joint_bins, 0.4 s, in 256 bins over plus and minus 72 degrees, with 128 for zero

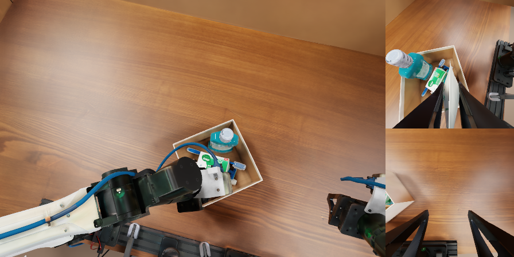R joints -39 64 57 -62 -16 -36, 218 -367 186, 45 0 -89, -1 -100 0, 73. L joints -57 74 49 -23 7 9, 184 -58 169, 28 -63 -72, -91 -41 0, 25. Camera 145 -21 763, 26 6 -96, 25 -97 0

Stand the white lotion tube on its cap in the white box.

128 128 128 128 128 128 195 128 128 128 128 127 127 0
